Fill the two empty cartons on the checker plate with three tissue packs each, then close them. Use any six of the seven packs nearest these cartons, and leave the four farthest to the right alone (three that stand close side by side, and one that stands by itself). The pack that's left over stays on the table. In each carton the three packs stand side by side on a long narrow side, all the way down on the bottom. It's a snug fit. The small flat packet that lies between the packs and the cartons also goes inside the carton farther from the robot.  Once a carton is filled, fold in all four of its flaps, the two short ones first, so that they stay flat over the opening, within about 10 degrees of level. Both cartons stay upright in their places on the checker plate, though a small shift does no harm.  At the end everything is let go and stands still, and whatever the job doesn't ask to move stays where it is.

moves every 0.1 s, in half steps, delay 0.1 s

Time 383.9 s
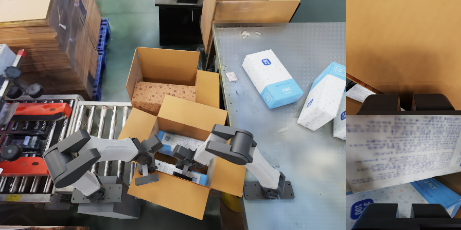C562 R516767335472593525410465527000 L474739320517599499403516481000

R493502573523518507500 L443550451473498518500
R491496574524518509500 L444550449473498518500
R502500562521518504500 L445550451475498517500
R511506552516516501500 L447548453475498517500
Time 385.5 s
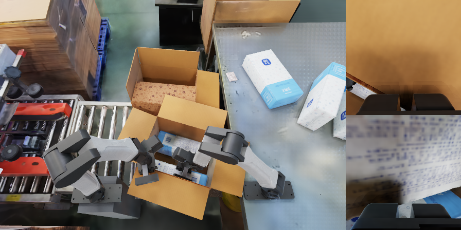C562 R516773335470592525411464527000 L474739320517598498403517480000

R491484492494502502500 L505492494490496493500
R492484496494504502500 L504492495491496494500
R492484496494504502500 L504492495491496494500
R493484498494504502500 L504492495491496494500
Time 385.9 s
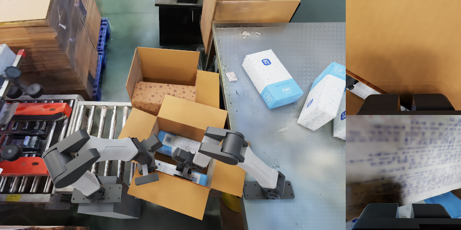C562 R515773334470592524410464526000 L474739320518598497404517480000

R490484497495504504500 L504492495491496494500
R489484498495504504500 L504494495491496494500
R487486500 L504492495491496494500
R490490500 L504492495491496494500
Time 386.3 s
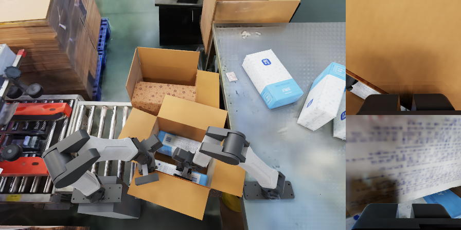C562 R516772334471593524411465528000 L474739320518598497404517480000

R492496499 L504492495491496494500
R493498500 L504494495491496494500
R491498502 L504492495491496494500
R492498503 L504492495491496494500
